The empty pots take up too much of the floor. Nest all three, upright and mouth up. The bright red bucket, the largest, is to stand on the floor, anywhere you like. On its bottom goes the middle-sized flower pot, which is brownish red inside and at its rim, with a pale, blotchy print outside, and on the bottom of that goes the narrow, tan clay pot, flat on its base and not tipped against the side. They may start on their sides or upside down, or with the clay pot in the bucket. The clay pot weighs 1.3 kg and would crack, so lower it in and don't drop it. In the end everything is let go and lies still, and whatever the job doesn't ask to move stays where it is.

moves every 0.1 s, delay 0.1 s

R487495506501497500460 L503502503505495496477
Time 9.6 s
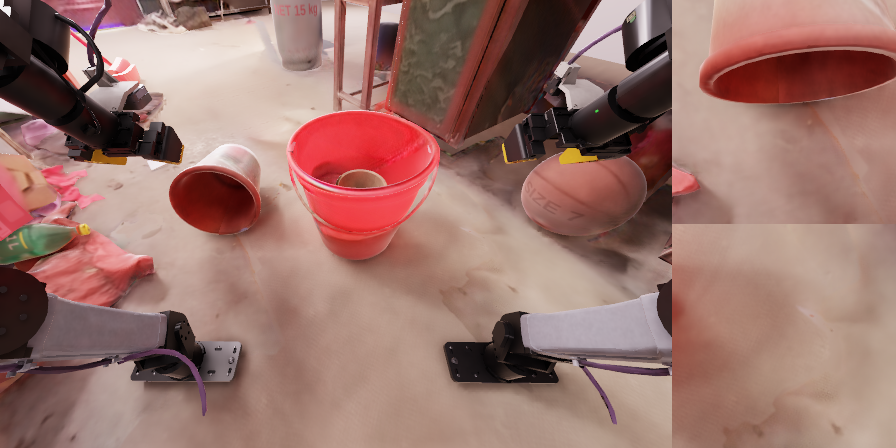C551 R589565342498589545600502501093 L414565344502590545600498498093

R474491513502494501460 L506505506509489493477
R476490513502495501470 L506503506509490493488
R475485515504495500490 L508496509514487492500
R473482516505495500495 L509494513518485490500
R479484513505497500500 L508495511515488492500
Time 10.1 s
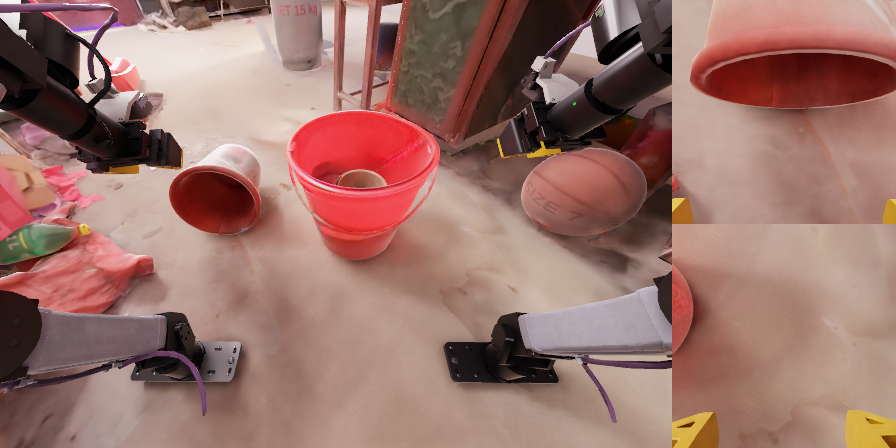C551 R580563346493589545599503510045 L415570344502587548599492509071

R476485514504496500500 L508494512516487491500
R474486516504496500500 L508494515519485490500
R479486515504497500500 L507496512515488491500
R475489515504496500500 L505494512517486491500
R473489517505497500500 L504492516519484490500
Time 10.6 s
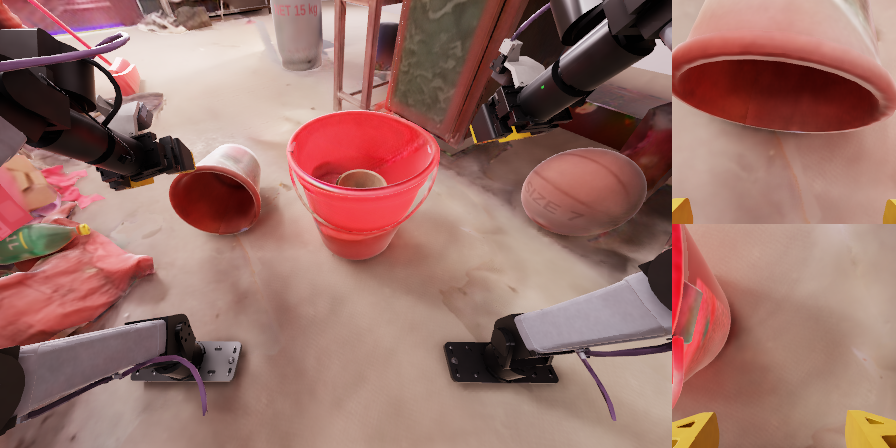C551 R568560351487588546598504520045 L419573345503580559596480522071

R478489515505497500500 L504495513516487492500
R474489519505496501500 L503493513517485491500
R473489521505496500500 L502492515520483491500
R466490525505494500500 L503496515521481489500
R460493524505492501500 L502495515523479488500
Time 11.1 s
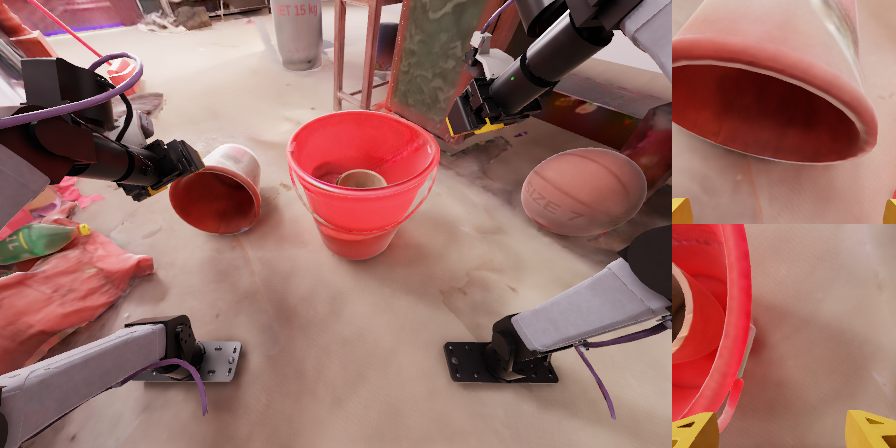C551 R557559357483587547596504529045 L422577347501572570588467533071

R462495525504492501500 L500491518524478487500
R463495525505493501500 L499489518525477486500
R462495525505492501500 L498487518526477485500
R461497524505492501500 L498486517526477485500
R462496523505492501500 L497485516526478485500
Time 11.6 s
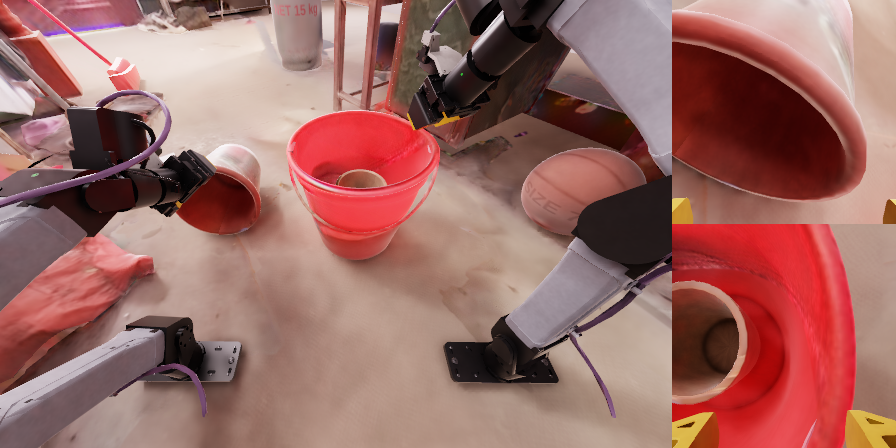C551 R541560365476586545591504541045 L424583350494559581574448544071

R466496521505493501500 L496483515524480486500
R472496518504494501500 L495481513522482488500
R482495512504496501500 L495481512523482487500
R491495507503498501500 L497484511524481486500
R496495503 L497487509525480484500
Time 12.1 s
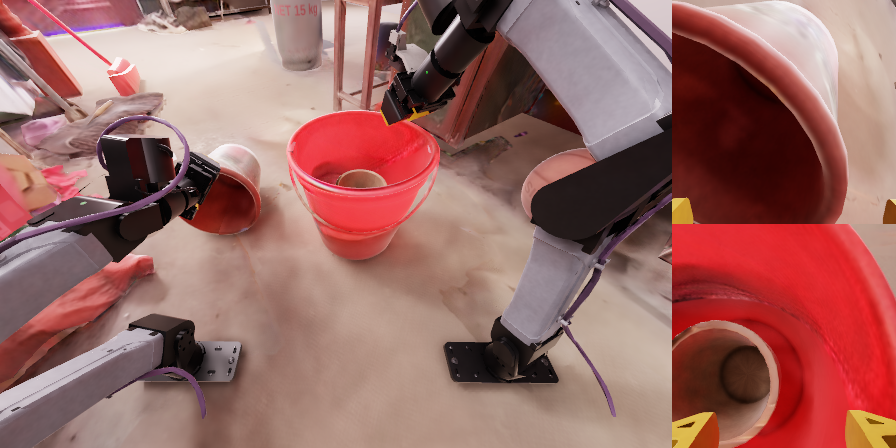C551 R531561371472585544588504548045 L426585354484545588557431546071

R496494503503499500500 L497487508526479483500
R497494503503499500500 L496486508526479483500
R497495503 L496487507524479484500
R497496503 L494486506521482487500
R497498502 L494487504520483488500
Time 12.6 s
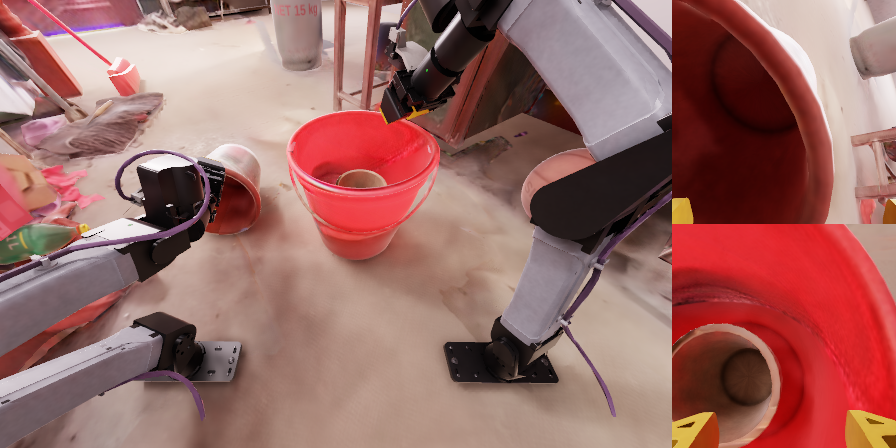C551 R530560371472585545588504548045 L427587356473531591537416539071

R498499502 L495489502519483488500
L497491501519484488500
R500501502 L496491500515487490500
L494490499512490493500
L494488498509493495500
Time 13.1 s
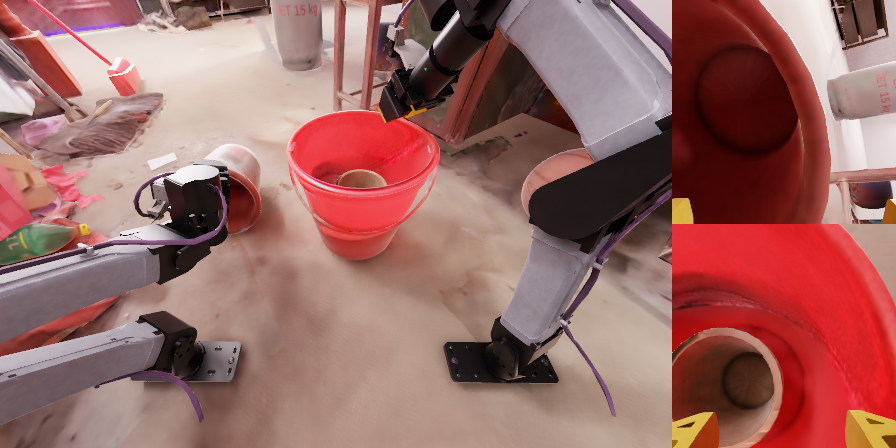C551 R529559371471584546587503549045 L428588357462521590523408531071

L496491499506496497500
L497495499504497498500
L498495499504498498500
L498497499503498499500
L499498499
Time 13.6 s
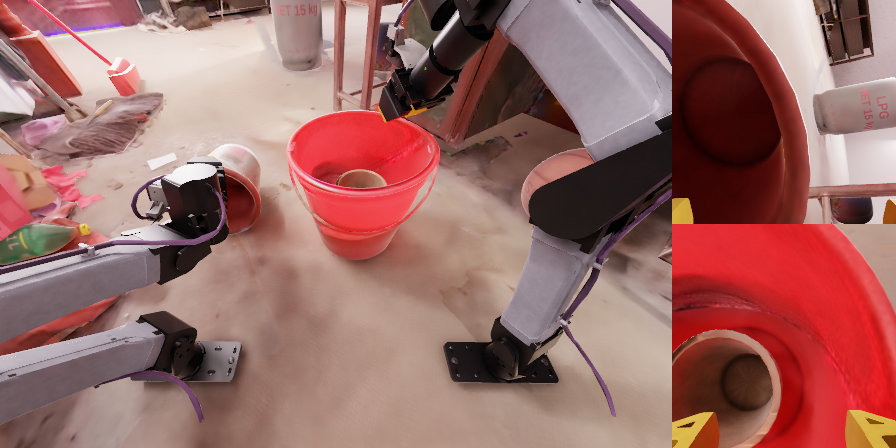C551 R529559372471584547587503549045 L426586357459517590518405526071

hold
hold
hold
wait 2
R499517498494500497500 L499502509
R498531497489500495500 L496502517
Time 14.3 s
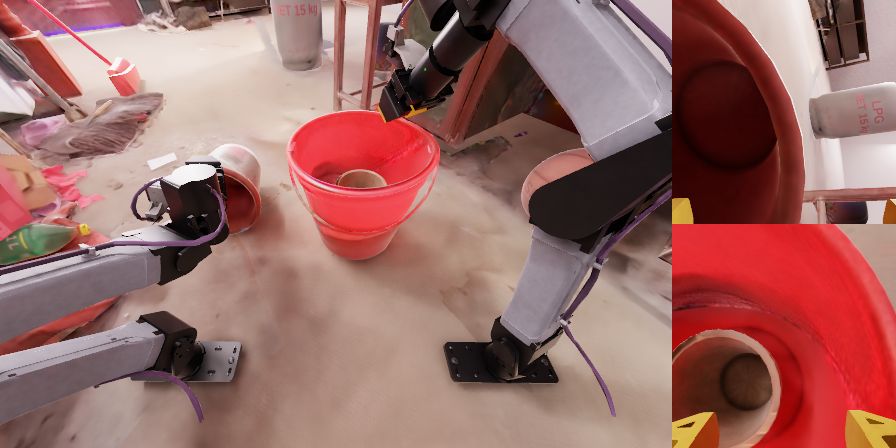C551 R529559372471584546587503549045 L426585357458516589518405525071

R498533497488500494500 L496502519
R499540494486500493500 L496497523
R500542489484500492500 L498490527503503499500
R502535487485500493500 L499488526503503499500
R501538487484501492500 L499487529504504499500
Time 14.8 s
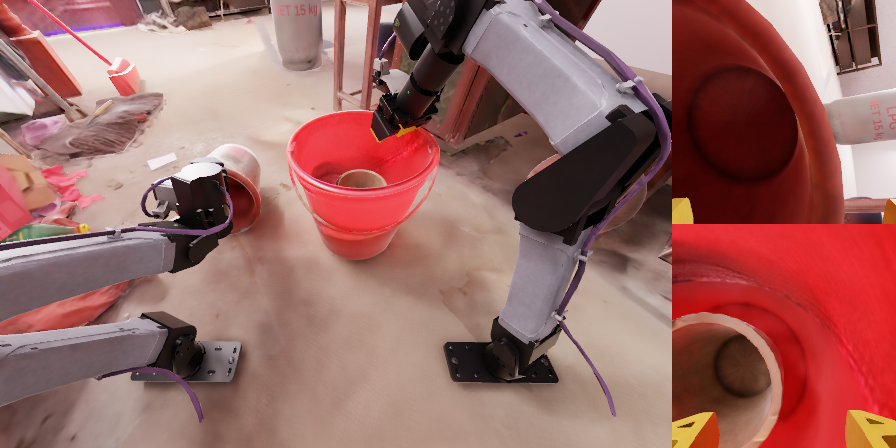C551 R527573373477591535587503549045 L424590362456519588518406529071

R502541486482501491500 L499486530504504500500
R503536485484501492500 L499487528503504500500
R504538485485502493500 L502486520503504500500
R505535485487502494500 L503485513504504500500
R504525487490502496500 L502486510503503501500
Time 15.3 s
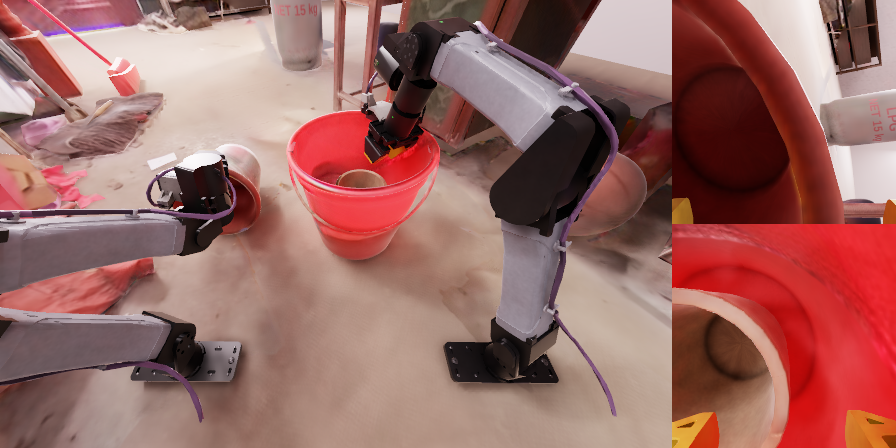C551 R526587372484597521587504550045 L423590369456519588517406528071

R502522493494502497500 L502488509502503501500
R500521497496502499500 L501489509502502501500
R499521497497502499500 L501489509502502501500
R499512498 L501491507
R499507499 L501494504
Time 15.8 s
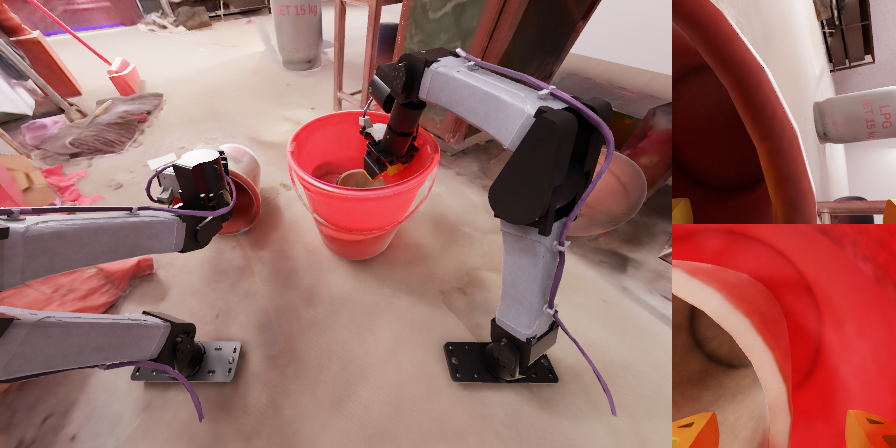C551 R527598370488598513587504549045 L423588371458517589517405526071

R499506498 L501498502
R500507497498502499500
R501506496
R500504497
R501508496
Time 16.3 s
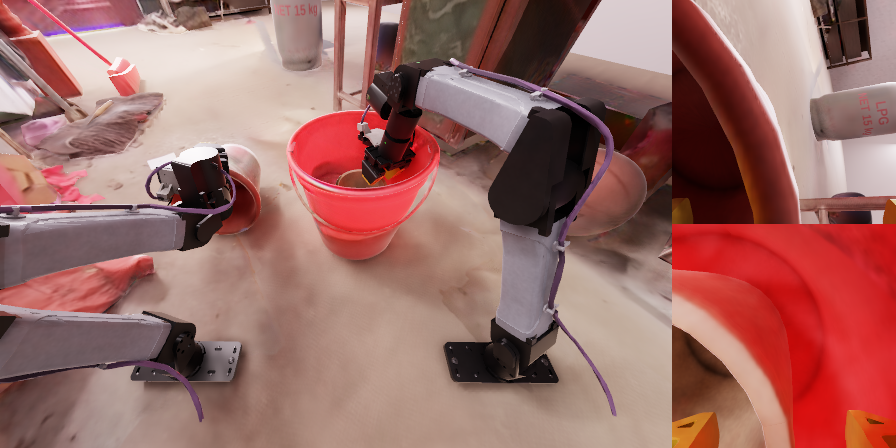C551 R526601371488598514587504550045 L423587371459516590518405526071

R501508495497502499500
R501505495497502499500
R501501496
R501501496
R501501495
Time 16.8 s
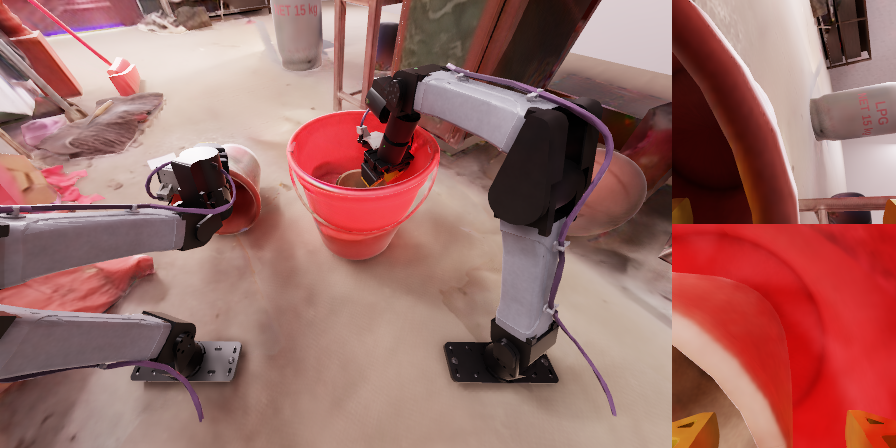C551 R526603371488598514587504549045 L423587371459516590518405526071

R501501495
R501501495
R502501495
R502500496
R502500497
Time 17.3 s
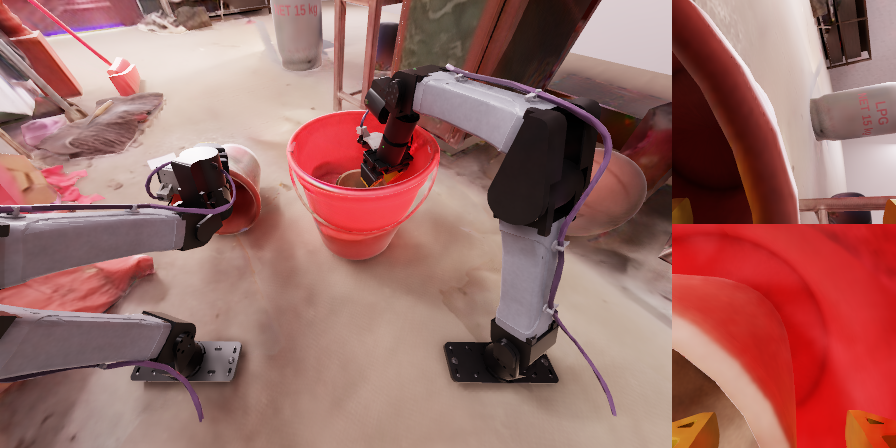C551 R526603371488598514588504548045 L423587371459516590518405526071

R502500497
R502499497
R502499498
R501499499
hold
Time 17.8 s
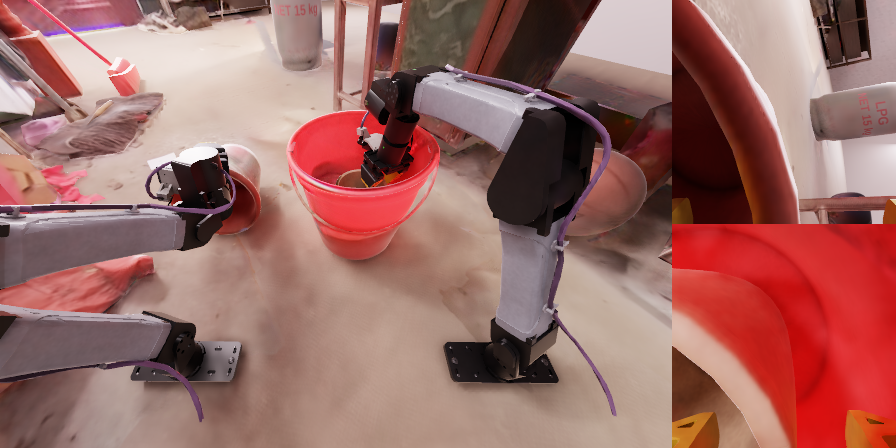C551 R526604370488599512588504548045 L423587371459516590518405526071

hold
hold
R500498501
R500498501
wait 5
R500500500500500500460 L500500500500500500460
R500500500500500500460 L500500500500500500460
R500500500501500500477 L500500500500500500460
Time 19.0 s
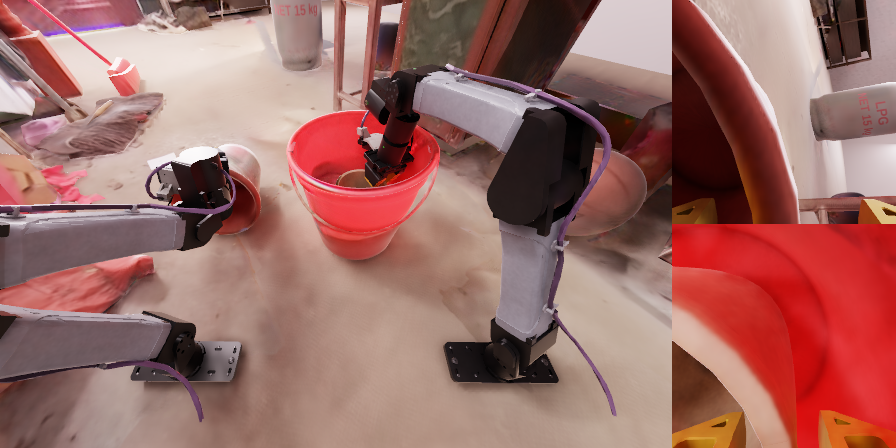C551 R527603370490599513588503548018 L423587371459516590518405526041

R497499499500500503490 L500500500500500500468
R497500499500499503490 L500500500500500500478
R497500499500499502490 L500499500500500500494
R497500498 L500499500500500500494
R497500498 L500499500500500500494
R498500498
R498500498
R498500498
R498500498
R498500498
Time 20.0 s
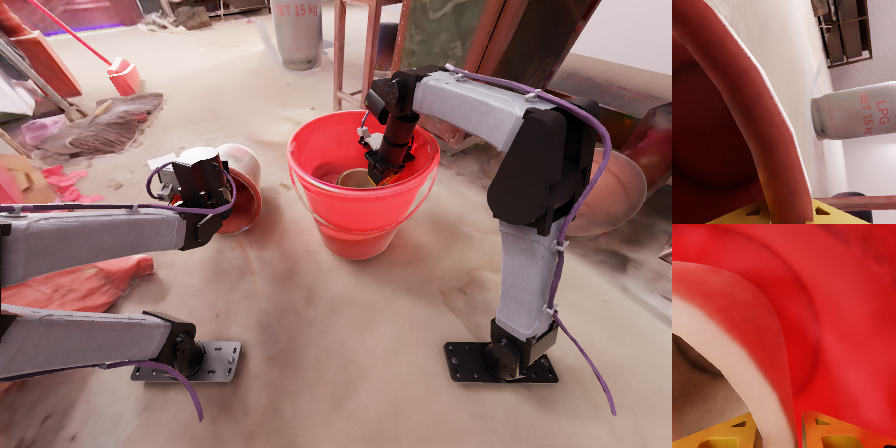C551 R527603370491599513588502548011 L423588371459517590518405526006

R498500498
R498500498
R498500499
R497487497500500504490 L500479499
R496475496501501507490 L500460499
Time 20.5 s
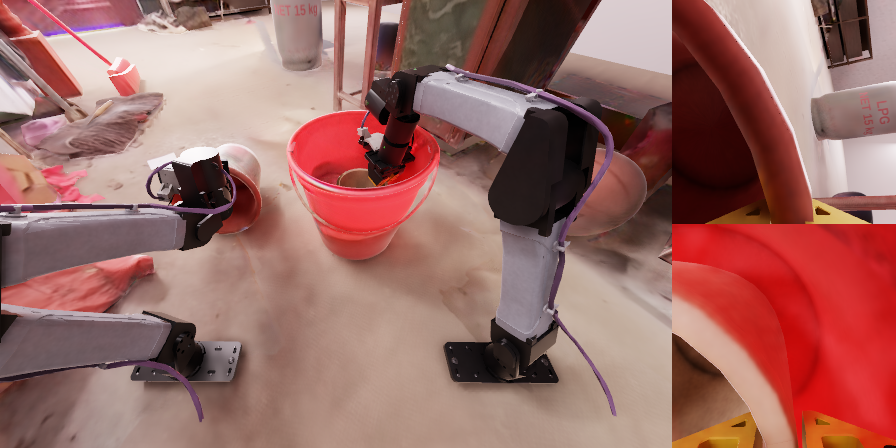C551 R527603370491599514588502548011 L423587372459517590518405526006

R495463495502501509490 L507448495499504504494
R492450495503501511490 L514443490500508509494
R491435493507501515490 L521453485497512515494
R490422494512501519490 L528465483493515521494
R491428501515502518490 L522481488493512517494
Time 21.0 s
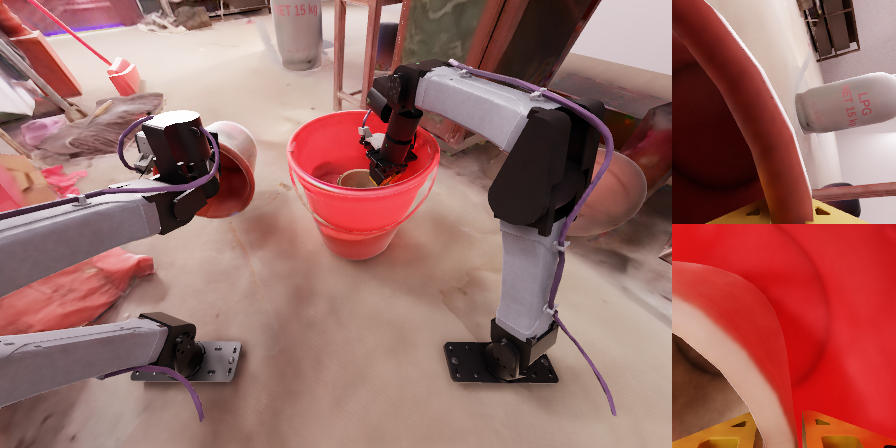C551 R527601367489599508587506548011 L426569370463514592526407525006

R493415505521503521490 L522479488494512518494
R495416506521503519490 L515485492496508514494
R494421506521503518490 L511486494499506510494
R493430506519503516490 L505487496501503505494
R491422506521503519490 L512478492501507509494
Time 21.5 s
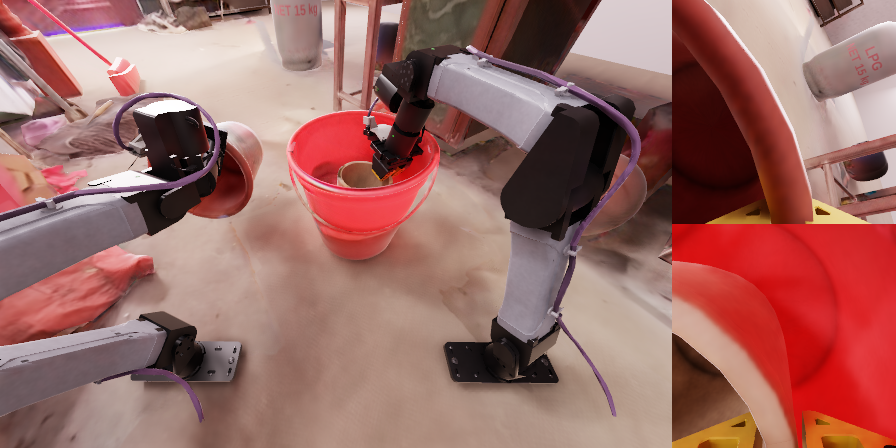C551 R528595366483598511587510547011 L432565367471517594543414528006

R491426506520503518490 L512477492502507508494
R492427506520503518490 L511477493503506506494
R493415508523503521490 L514472490503508510494
R492419509522503521490 L512478492502507509494
R492423509522503519490 L510480493502506507494
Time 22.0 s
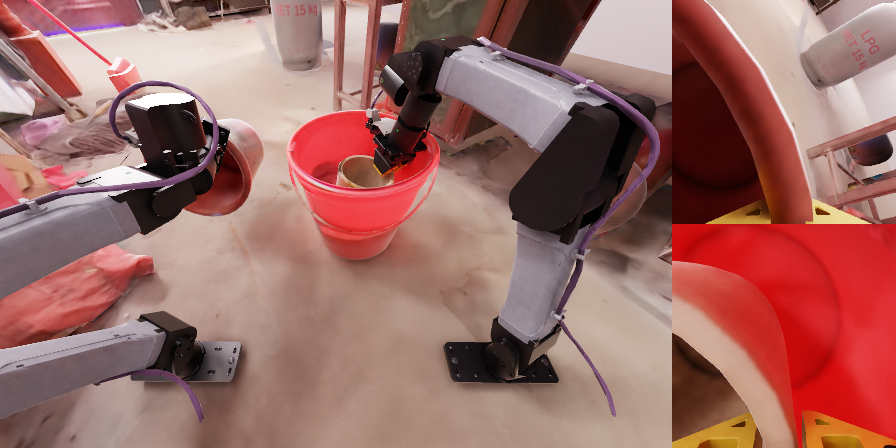C551 R528591365479597513587512547011 L436562366476516596552419527006

R491427509521503518490 L505484495503503504494
R490415510525503521490 L512477492502507509494
R490416510524503521490 L512479492502507509494
R490417510524503521490 L510479492503506507494
R489421510524503520490 L505483494504503504494
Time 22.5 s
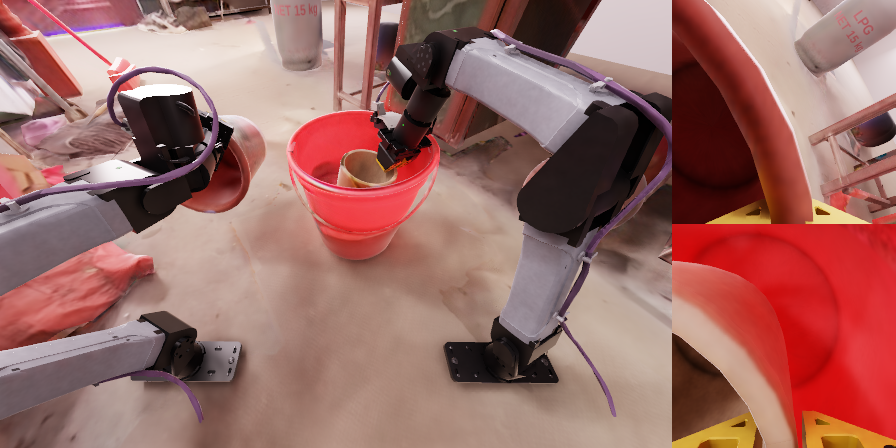C551 R529588365477596515588514546011 L438559365480516597559423526006

R488425511523502519490 L503487495503502503494
R488427511522502518490 L504488496503502502494
R487429511522502518490 L503488496503502501494
R488430512522502517490 L503487497504501500494
R491421513525502520490 L509480493502505506494
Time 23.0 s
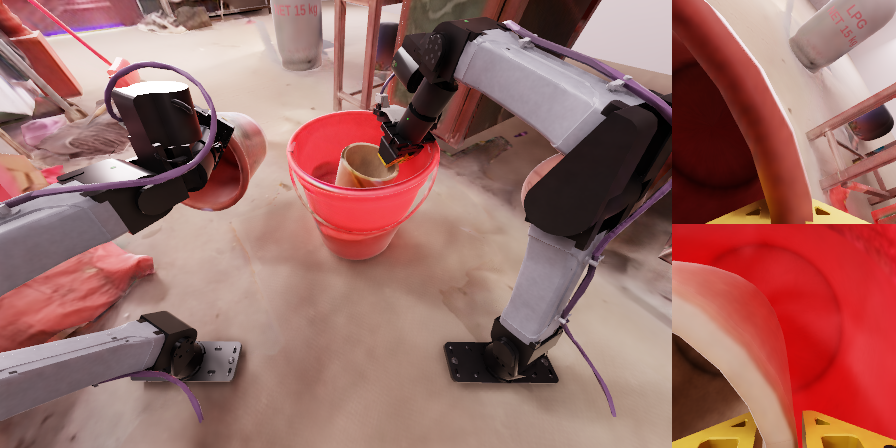C551 R529583365473594519588516545011 L440557363482515597562425523006

R493418515526502521490 L517474490501509513494
R494437516522502516490 L521472488500511517494
R493459517516501511490 L519476489499511517494
R491479518512500507490 L516486492497509517494
R491488520509500505490 L510498496496506513494
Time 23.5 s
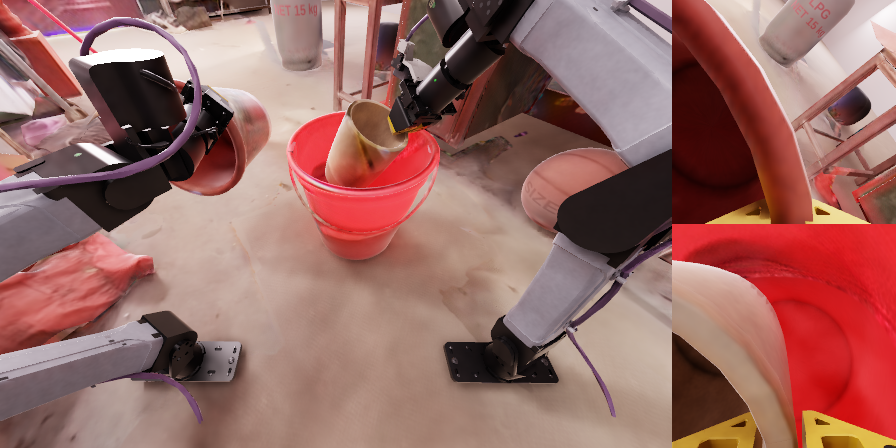C551 R529563364459584534586523546011 L446545359491509599573433512006

R492489520509501504490 L510502497496506512494
R492489520509501504490 L510503497496506511494
R492489520509501504490 L510499497497506509494
R492489520509501504490 L510496497498506507494
R492489519509501504490 L509496497498505507494
